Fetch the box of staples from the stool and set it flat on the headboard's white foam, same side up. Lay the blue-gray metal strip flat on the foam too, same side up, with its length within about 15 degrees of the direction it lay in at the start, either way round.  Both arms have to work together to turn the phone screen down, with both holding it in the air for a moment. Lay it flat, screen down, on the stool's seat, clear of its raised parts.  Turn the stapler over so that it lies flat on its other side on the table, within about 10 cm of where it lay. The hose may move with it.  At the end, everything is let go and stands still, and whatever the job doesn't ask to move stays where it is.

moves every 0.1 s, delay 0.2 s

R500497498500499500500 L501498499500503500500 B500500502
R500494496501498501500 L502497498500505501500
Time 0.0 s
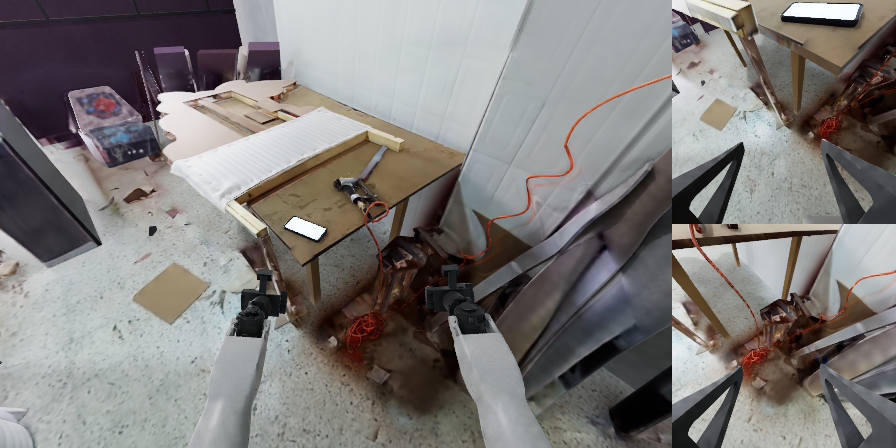C544 R590682365510559580599484500089e581654213 L448688362495562578599511498090e454654211 E500544

R499487492502496501500 L503494496499510502500
R501483489502495501500 L504492495498514503500
R501478484502493502500 L505488494498520504500
R502474481503492503500 L504486494498523504500
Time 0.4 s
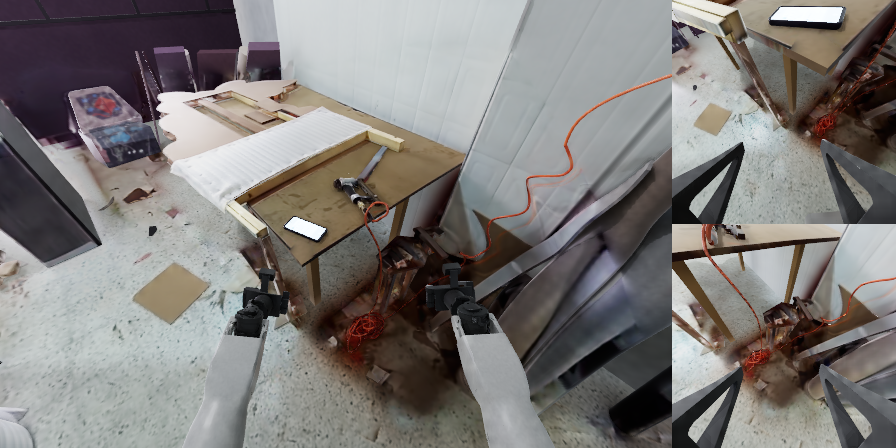C544 R589678364506557582599486503089e583654211 L451686362503563578599511488090e449653211 E500544

R501470479503491503500 L505484493498527504500
R501470479503491503500 L505481493498528505500e432476514
R499470479503490503500 L507479493498530505500e433472519
R499469479503490503500 L509479492498532505500e435469525
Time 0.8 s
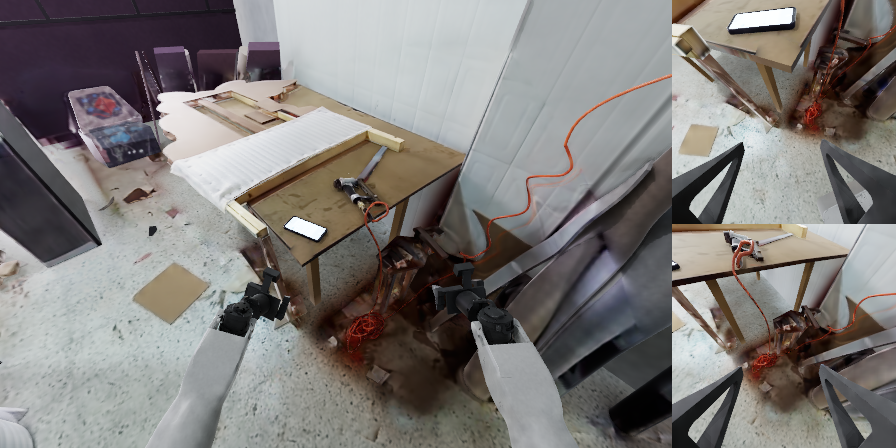C544 R588667357493553584598490514089e591652204 L456683359524566571590512459090e430649213 E500544

R500469479504490503500 L509479492497533505500e439466529
R500468479504490503500 L508478493497533505500e445465533
R498468479504490503500 L507477494498533505500e453465536
R497467480505490503500 L503478497499531506500e462468537
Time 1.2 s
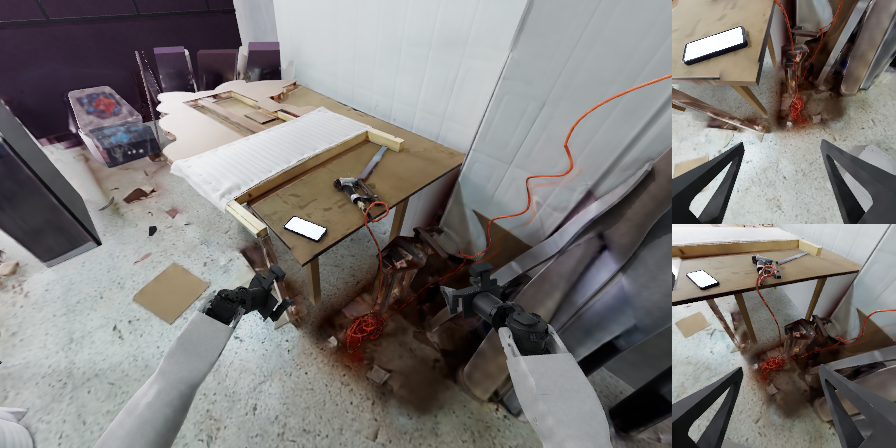C544 R588654350479549584596495527089e600649198 L463676356546569555568512428090e411640220 E500544

R497466481505490503500 L502479499499527505500
R497467481505490503500 L504480499499525504500
R497466481505490503500 L509482496499526503500
R497467480505490503500e525486488 L508482497499526504500
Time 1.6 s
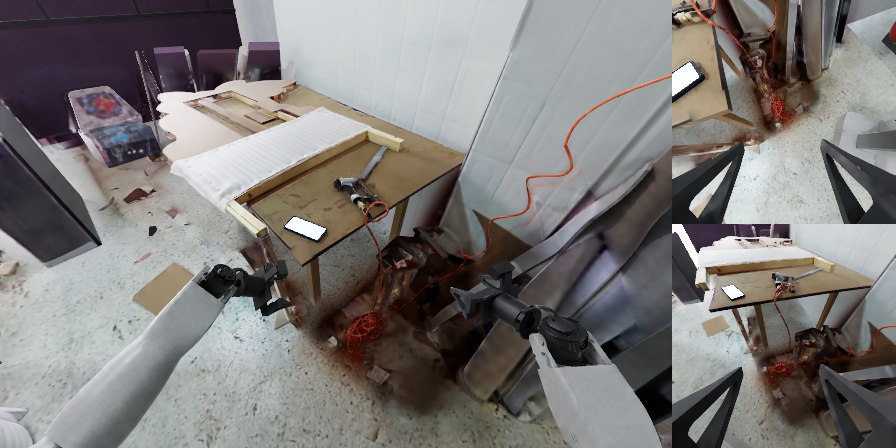C544 R587641342465543583592498540089e608646192 L467669352562573529531511406090e398629234 E500544

R496467480505490504500e525486488 L507482498499526504500
R497468480504489503500 L507480499499526503500
R497468481504490503500 L508480499499526503500
R496467481505490503500 L510481499499526503500
